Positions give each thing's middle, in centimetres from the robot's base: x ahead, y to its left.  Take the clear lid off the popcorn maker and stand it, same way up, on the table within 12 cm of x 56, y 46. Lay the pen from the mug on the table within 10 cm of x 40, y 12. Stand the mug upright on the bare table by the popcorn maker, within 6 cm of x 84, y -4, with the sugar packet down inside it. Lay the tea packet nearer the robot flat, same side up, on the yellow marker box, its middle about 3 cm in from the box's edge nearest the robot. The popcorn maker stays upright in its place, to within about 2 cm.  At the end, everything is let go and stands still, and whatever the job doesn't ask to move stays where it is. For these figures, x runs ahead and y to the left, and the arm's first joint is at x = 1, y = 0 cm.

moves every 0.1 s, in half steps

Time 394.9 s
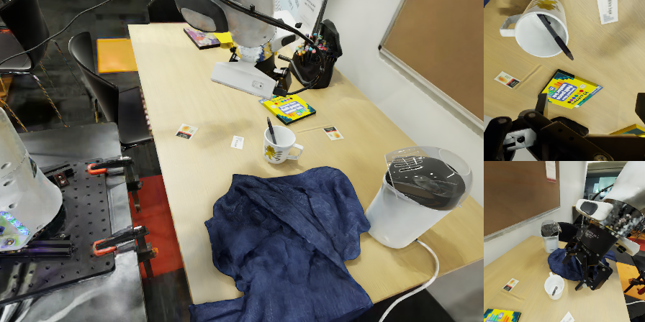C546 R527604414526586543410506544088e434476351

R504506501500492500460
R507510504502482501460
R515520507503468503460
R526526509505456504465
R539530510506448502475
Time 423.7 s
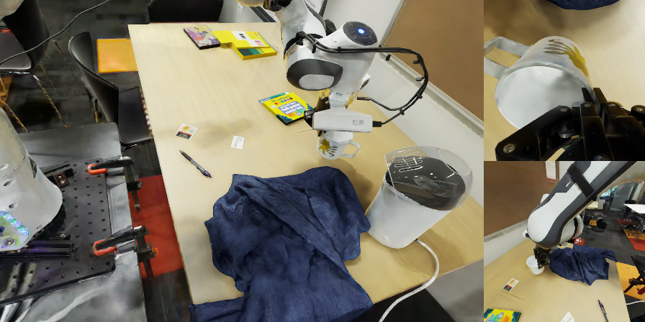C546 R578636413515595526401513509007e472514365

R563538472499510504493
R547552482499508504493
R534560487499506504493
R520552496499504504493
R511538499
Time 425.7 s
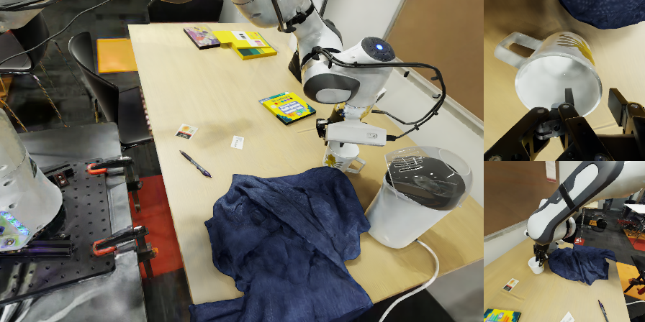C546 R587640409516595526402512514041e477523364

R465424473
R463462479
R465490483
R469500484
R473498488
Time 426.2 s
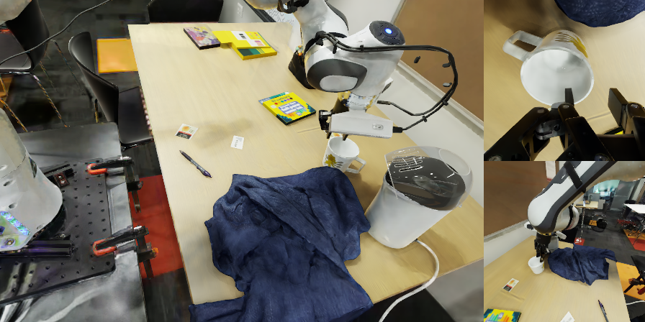C546 R585631407514595527402511514041e474515362

R479494490
R485492493
R490496494
R497500495
R501504496
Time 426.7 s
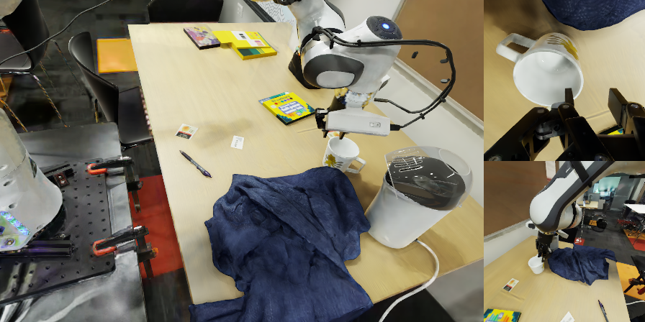C546 R582630405514596526401510513041e473512362

R506506500
R507504501
R506504502
R506502502
R506502502
R506504502
R505504504
R506504502
R491512508499498502500e503504500
R454536524498494506500e501498496
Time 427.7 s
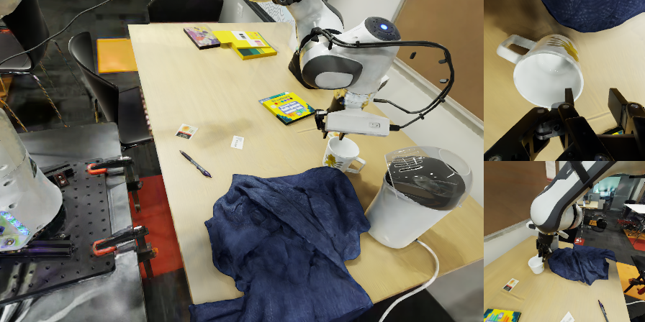C546 R581630405514596525401511512041e473512362

R398562549495488512500e498490490
R331582582496480517500e494476482
R273580612496470520500e488462474
R320546585498478514500e488462474
R297516593501472511500e479448469
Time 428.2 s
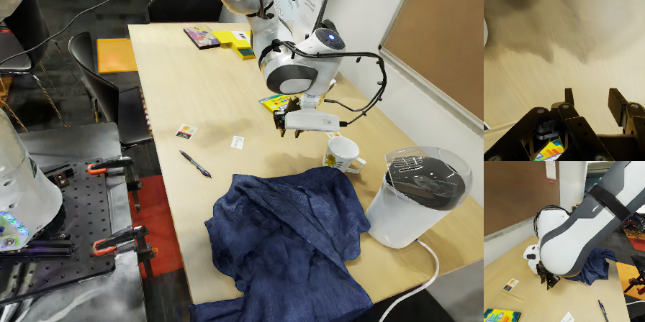C546 R553646423501597523400502495041e472511362

R279490596503466508500e474438462
R254472601506458505500e470432458
R312468566505470504500e472442465
R336464547504474501500e472446471
R388466520503482500500e478456473
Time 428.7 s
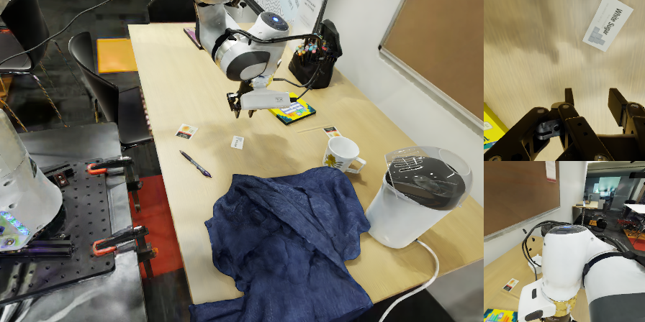C546 R518646441493596525404500473041e470505359

R428470504503490500500e485466474
R462476492
R486478486
R495480488
R495482490
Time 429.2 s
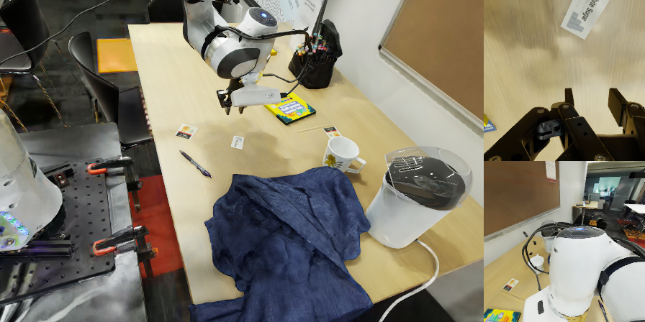C546 R512644442491596526405500469041e469503357

R494482492
R494484492
R497488495
R497492497
hold
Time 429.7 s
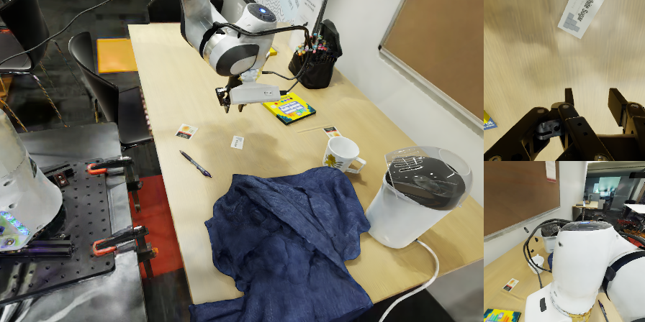C546 R511642441492596526405500470041e468501355

hold
R502504501
R502504501
R503504503
R503504503
R503504503
R503504503
R503504503
R503504503
R484512497502510501537
R464518493503518500537
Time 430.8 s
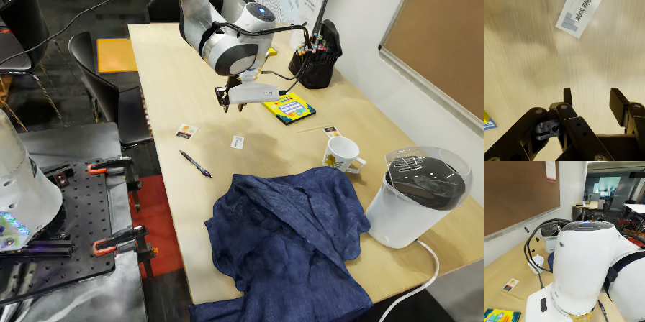C546 R510642441493596527404500472048e467501356

R438528487506530500534
R418534480506538500524
R429526479504532501515
R426522473503534500505
R427516472503538500500
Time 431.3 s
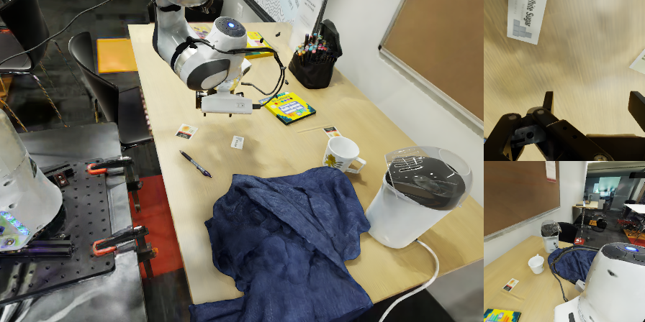C546 R498649439497595532400500491077e466501358

R442508472501532498500
R434506470501534498500
R437502470501534498500
R442502469501532498500
R447500470500528497500
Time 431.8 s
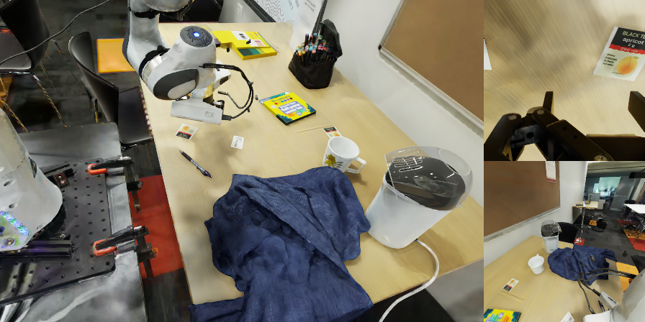C546 R485652437503593536401499510077e464501364

R457498471500526497500
R465496473500524497500
R472496474498520499500
R478496476497516497500
R486496480497512497500
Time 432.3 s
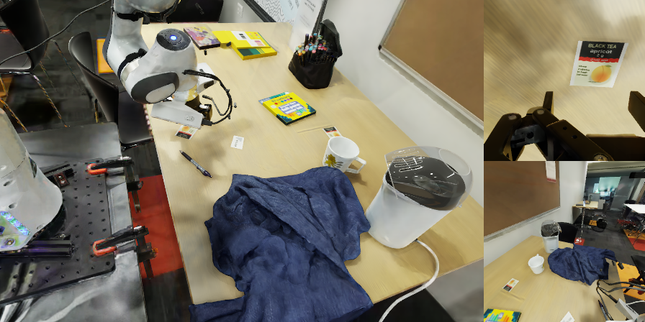C546 R478653435507593537402499521077e462501367

R489494482497512497500
R489494482497512497500
R487496481497512497500
R486496483498512499500
R490496484498508499500
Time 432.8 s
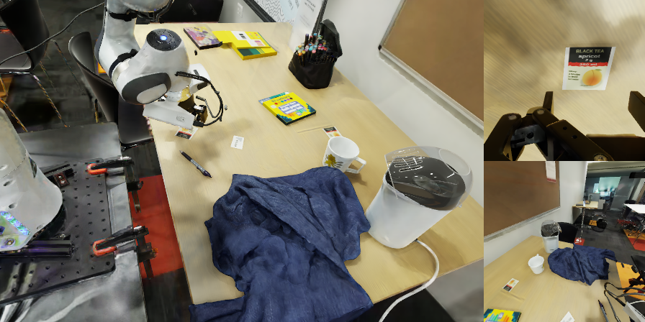C546 R475653434509593537404499527077e461501369

R496496486497506497500
R499496489497504497500
R501496490
R501496490
R502496488
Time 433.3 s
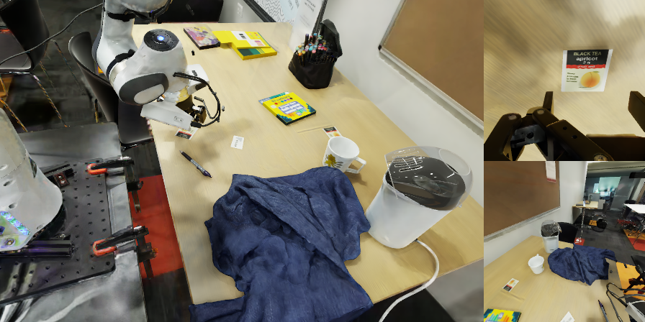C546 R475653433510593536404499528077e460501369

R501496490
R501496493
R502496494
R504496495
R504498495
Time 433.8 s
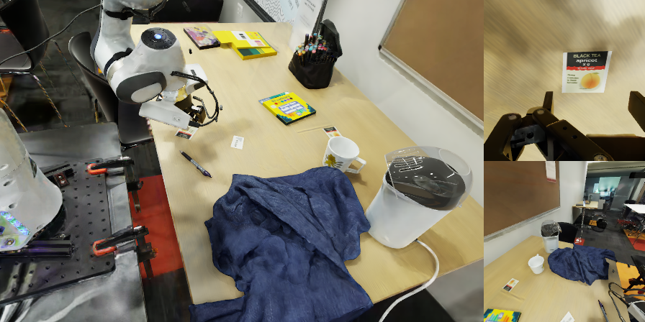C546 R475653433511593535404500529077e459500370

hold
hold
hold
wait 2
R500518506
R501534511
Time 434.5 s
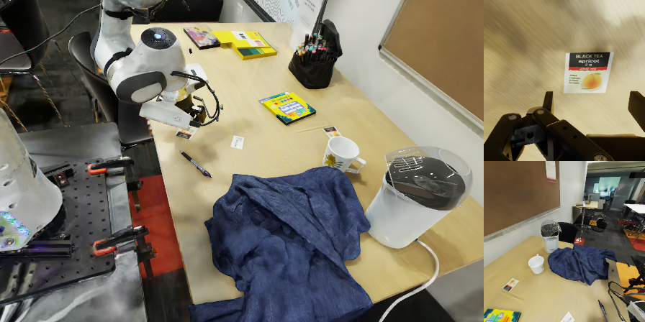C546 R475653432511593535404501529077e459500370

R503550515
R503564521
R506564524
R507560522
R507550519
